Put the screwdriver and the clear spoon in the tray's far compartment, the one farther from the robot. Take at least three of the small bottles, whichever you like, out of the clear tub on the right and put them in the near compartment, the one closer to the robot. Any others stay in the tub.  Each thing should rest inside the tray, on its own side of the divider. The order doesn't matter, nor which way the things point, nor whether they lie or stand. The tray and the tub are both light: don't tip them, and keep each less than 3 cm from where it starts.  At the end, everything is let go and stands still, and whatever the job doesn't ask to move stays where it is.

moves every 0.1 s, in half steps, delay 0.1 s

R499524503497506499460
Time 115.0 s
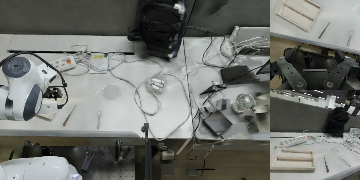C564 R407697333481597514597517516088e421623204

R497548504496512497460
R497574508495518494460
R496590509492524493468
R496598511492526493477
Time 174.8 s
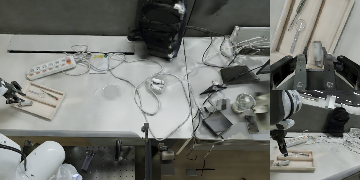C564 R342765364527596504504503400032e377621294

R609466503503504496500
R612486508503502496500
R607494513504502500500
R603494517
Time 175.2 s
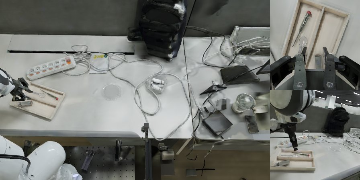C564 R355757365526596504499504400038e386615289

R601492518505500502500
R599490519507500501500
R598490517507500501500
R598490517507500501500
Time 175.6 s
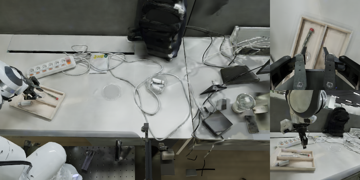C564 R372757367525597505497506400038e393612289

R598490517505500502500
R598490517505500502500
R599488519505500502500
R598488520507500501500
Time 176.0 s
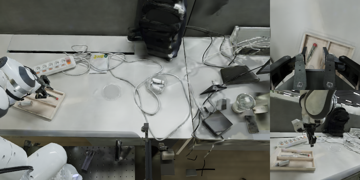C564 R386757369523597506495508400038e398610288

R598488520507500501500
R598490520507500501500
R598490520505500502500
R599490519505500502500
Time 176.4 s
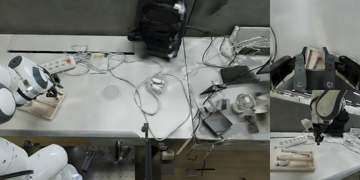C564 R398756371522597508493510401038e402609288

R599490519
R598490520505500502500
R598490520505500502500
R598492520506502504500
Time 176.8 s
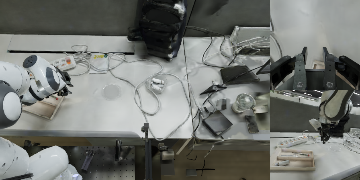C564 R415755374520597510492512401038e407609288

R598492520505502502500
R598494520505502502500
R596494521
R597496523504502503489
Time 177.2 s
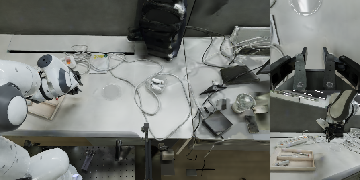C564 R427754376518598512490514402038e410609289

R599498524504502503489
R601500527503502501491
R600504530504500500500
R599506535
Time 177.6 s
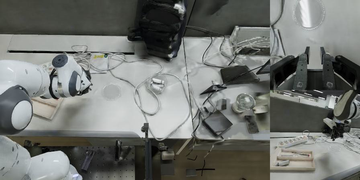C564 R441753376516598514487516402026e414609289

R600508537502500499500
R600508539502502499500
R601508541
R601510541502502499500
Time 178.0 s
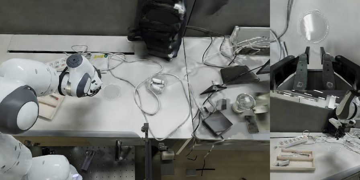C564 R457752378514598517485519403026e418610292

R601510541503502501500
R600512539
R600512539501500502500
R600512539501500502500
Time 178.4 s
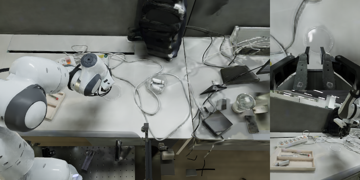C564 R471752381514597519483521404026e422612295

R599514540501502502500
R598514538500502504500
R598516538
R598516538498500505500
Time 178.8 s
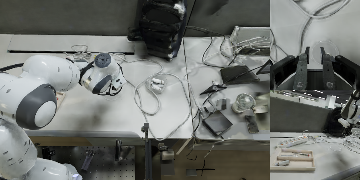C564 R486751383514597522481524405026e428615298

R598516538499500507500
R596516539499500507500
R596516539499500507500
R596518539499500507500
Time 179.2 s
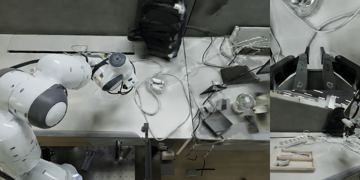C564 R500751385513596523479526406026e434618301

R597518541499502507500
R599520540500502509500
R599520540500500509500
R599520540500500509500
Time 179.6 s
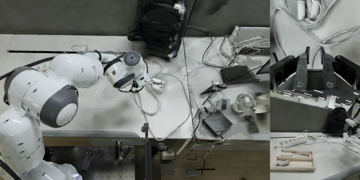C564 R512750387512596524477527406026e440621304

R599520540500500509500
R600520541500500509500
R600522541502500508500
R591534543501500506500
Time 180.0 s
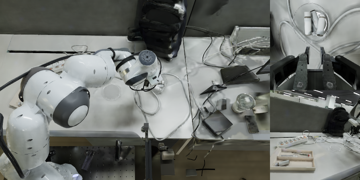C564 R528750390510596526475528407026e448627306

R583548541501500506500
R561566541498498505500
R540576538498496505500
R522566534498496505500
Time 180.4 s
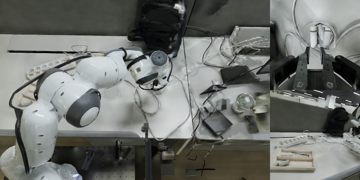C564 R539753392510596527473529408026e454634309

R512562532498496505500
R510554529
R508550525
R509546522
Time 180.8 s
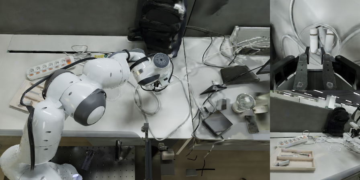C564 R541760394508596527473528408026e457640312

R508544521
R508540521
R508540521
R508540521
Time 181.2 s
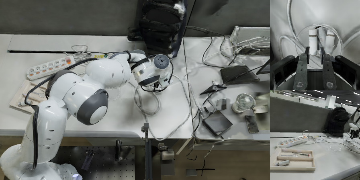C564 R541763395507596527473528408026e458642313

R508540521
R509536518
R509530518
R509524518
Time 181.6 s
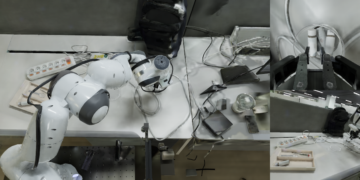C564 R541766395507596527473527408026e459644313

R509522518
R508520516
R507520514
R505516511
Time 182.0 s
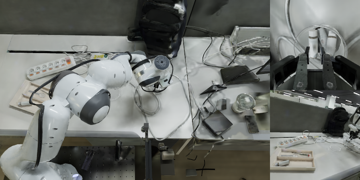C564 R541767396507596527473528408026e459645314

R504508507
hold
R498496501
R496494497
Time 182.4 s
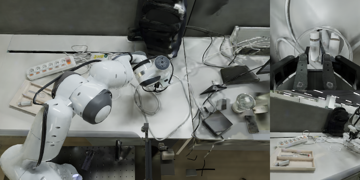C564 R542770398507596527474528408026e460648315

R496496496
R496496496
R496496496
R496496496
R496496496
R496496496
R496496496
R496496496
R496498496
R496498496
R497498495
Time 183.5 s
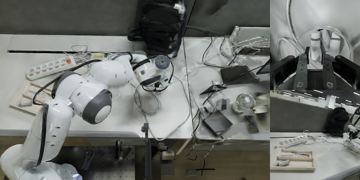C564 R542769398507596527474528408026e460648315

R497500495
R497500495
R497502495
R500500496
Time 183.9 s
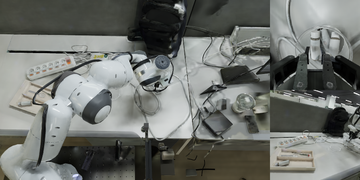C564 R542769398507596527474528408026e460648315

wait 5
R503508505
R505514509
R505522511
R507528514
R507528514
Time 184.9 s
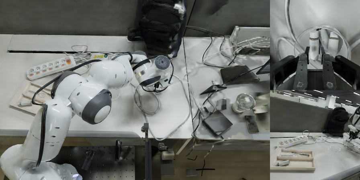C564 R542769397506596527474527407026e460648315

R509530518
R511528521
R513528525
R512528528
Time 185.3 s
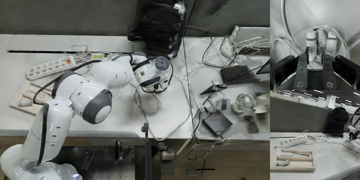C564 R541772396506596526474526407026e460649315

R511532526
R511528526
R511524526
R510524524
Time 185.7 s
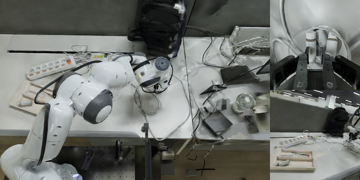C564 R541773397506597525474526407026e461650316

R510524524
R510524524
R510524524
R509524522
R507524519
R507522514
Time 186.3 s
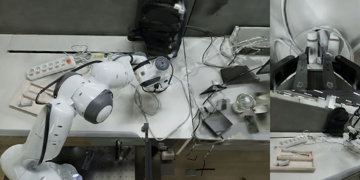C564 R542773398506596526474527407026e461651316

R506516508
R506504504
R505490502
R504492498
